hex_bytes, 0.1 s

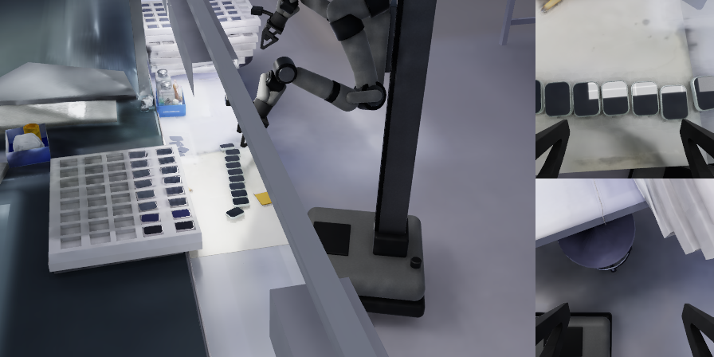R -10 934 2466, -50 86 9, 15 -2 99, 89. L -77 975 1784, -53 85 -8, -15 0 99, 89. Base. Camera 1079, 0 53 85, 100 0 0

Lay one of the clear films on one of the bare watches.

80080080080080080002E80080080080080080003183E7EC7F5
